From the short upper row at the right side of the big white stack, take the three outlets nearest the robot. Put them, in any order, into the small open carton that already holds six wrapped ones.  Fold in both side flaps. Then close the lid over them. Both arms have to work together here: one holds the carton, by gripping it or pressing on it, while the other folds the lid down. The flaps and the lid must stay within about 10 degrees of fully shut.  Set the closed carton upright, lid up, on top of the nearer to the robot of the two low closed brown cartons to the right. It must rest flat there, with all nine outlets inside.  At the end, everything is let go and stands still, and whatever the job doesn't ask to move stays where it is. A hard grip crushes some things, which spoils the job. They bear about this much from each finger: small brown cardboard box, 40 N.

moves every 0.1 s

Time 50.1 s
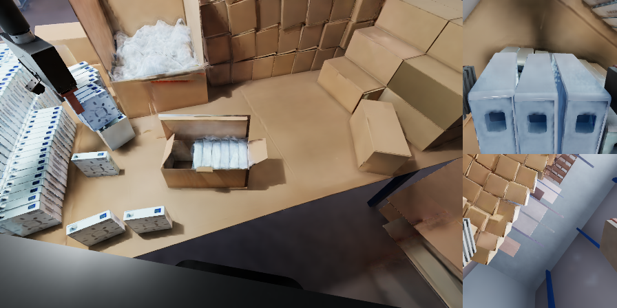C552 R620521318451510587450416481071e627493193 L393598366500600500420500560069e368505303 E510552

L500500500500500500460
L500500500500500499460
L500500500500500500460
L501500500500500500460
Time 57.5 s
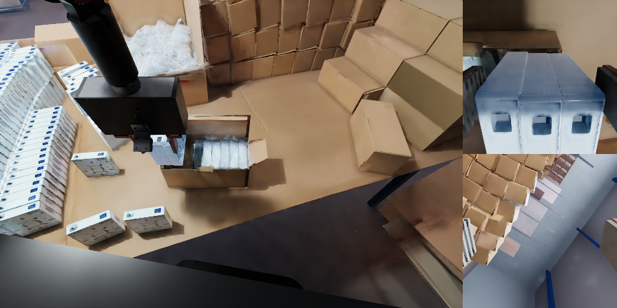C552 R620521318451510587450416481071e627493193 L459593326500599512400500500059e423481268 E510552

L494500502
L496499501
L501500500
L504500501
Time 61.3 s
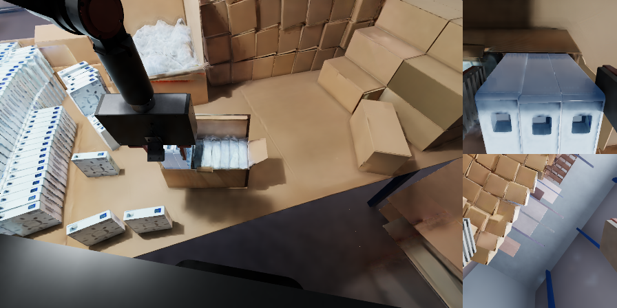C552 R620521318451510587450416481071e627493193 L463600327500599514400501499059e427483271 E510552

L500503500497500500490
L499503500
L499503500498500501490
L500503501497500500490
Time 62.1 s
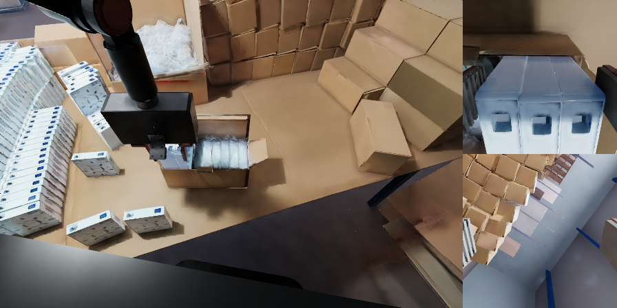C552 R620521318451510587450416481071e627493193 L463603328500600508400500499059e428485277 E510552

L499503501497500500490
L499503501497500500490
L500502500
L500503500
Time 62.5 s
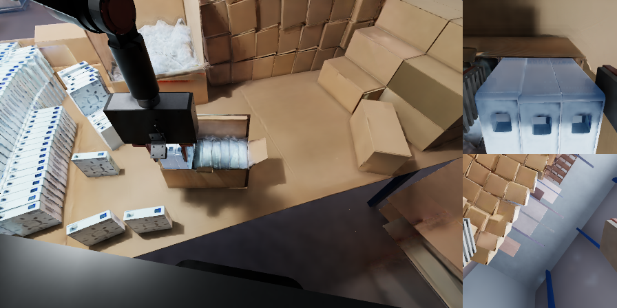C552 R620521318451510587450416481071e627493193 L463604328500600504400500499059e428486280 E510552

L500503500498501500490
L500503500
L500503501
L500503501499500501490
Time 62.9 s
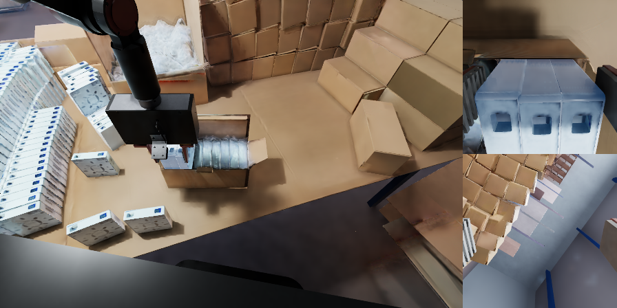C552 R620521318451510587450416481071e627493193 L463605328500600503400500499059e428487282 E510552

L500504500498500501490
L500504500
L500503501498500500490
L500502501
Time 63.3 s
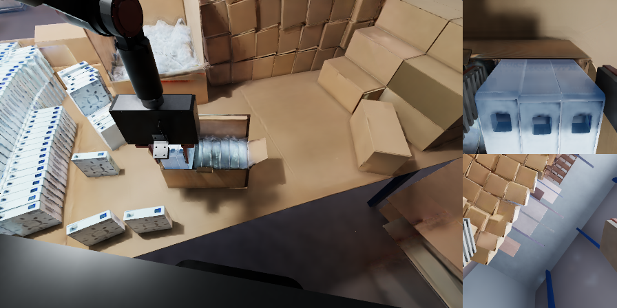C552 R620521318451510587450416481071e627493193 L463607329500600500400500499059e428488284 E510552

L499503500
L499503500
L500503500
L500503500
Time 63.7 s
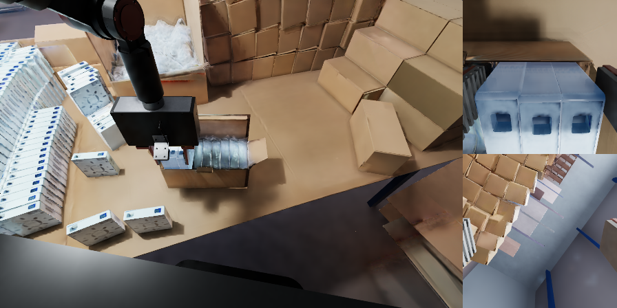C552 R620521318451510587450416481071e627493193 L463608329500600500400500499059e429488285 E510552

L500503500
L500504500
L500504500
L500503500
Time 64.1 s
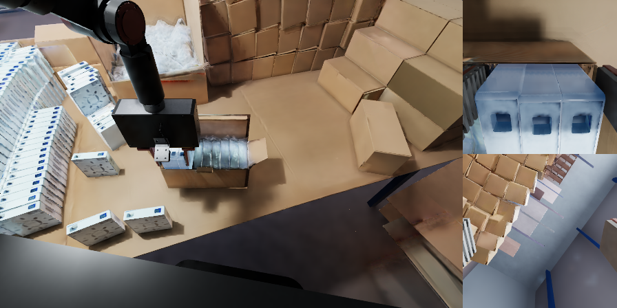C552 R620521318451510587450416481071e627493193 L463609329500600500400500499059e429489286 E510552

hold
L500502500
L500503500
L500504500
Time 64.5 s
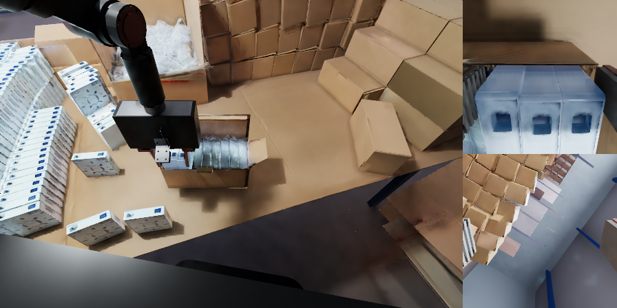C552 R620521318451510587450416481071e627493193 L463610329500600500400500499059e429489287 E510552

L500504500
L500503500
L500503500
L500503500
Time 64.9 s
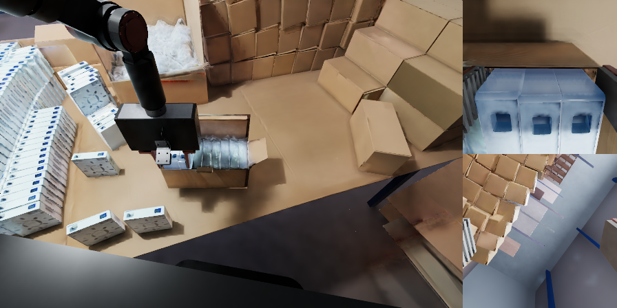C552 R620521318451510587450416481071e627493193 L463612329500600500400500499059e430490288 E510552

L500503500
L500503499
hold
L500502500
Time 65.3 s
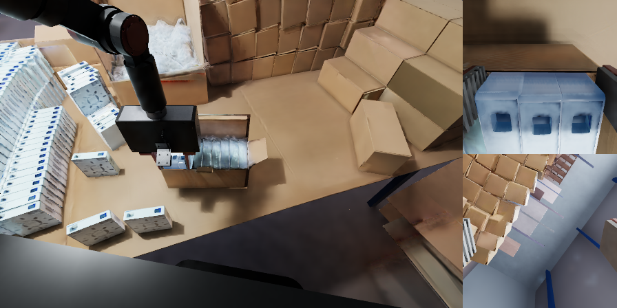C552 R620521318451510587450416481071e627493193 L463613329500600500400500499059e430490288 E510552

L500503500
hold
hold
hold
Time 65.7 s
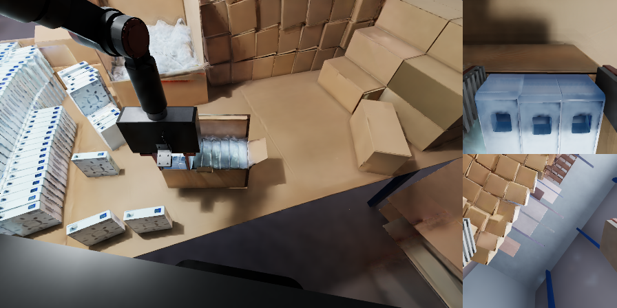C552 R620521318451510587450416481071e627493193 L463614329500600500400500499059e430490288 E510552

hold
L500500500499500500514
L500500500499500500507
hold
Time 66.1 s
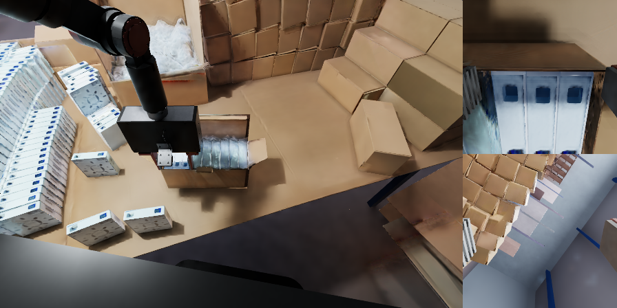C552 R620521318451510587450416481071e627493193 L463614329500600499400500499067e430490289 E510552

hold
hold
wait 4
L502484500
L504468500
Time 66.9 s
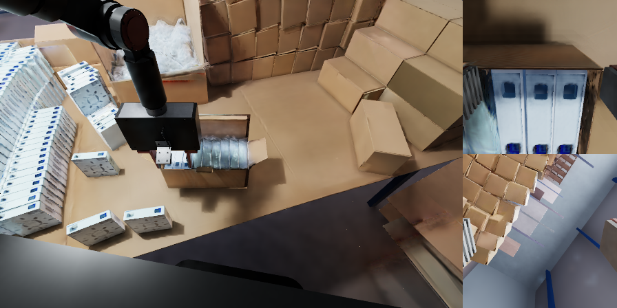C552 R620521318451510587450416481071e627493193 L464610329500600499400500499066e430490287 E510552

L505462501
L505462500
L503478500
L501494500
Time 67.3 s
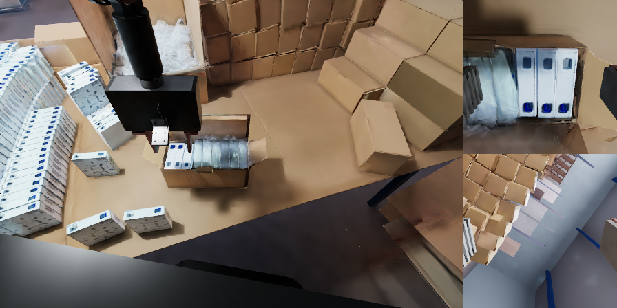C552 R620521318451510587450416481071e627493193 L465598329500600499400500499066e428486281 E510552

L500500500
hold
R499501501499499499500e500499502
R493505501497498499500e500498504
R485511502495496498500e499496507
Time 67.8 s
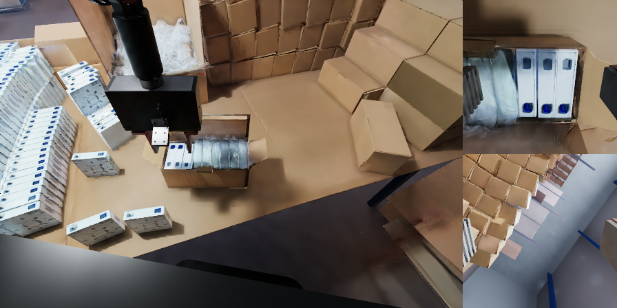C552 R618522319449513585449416483071e627493194 L465598329500600499400500499066e428486281 E510552

R478516503493493496500e499494512
R472522504490492495500e498492516
R468527503487491494500e497491519
R465532501485490493500e496491522
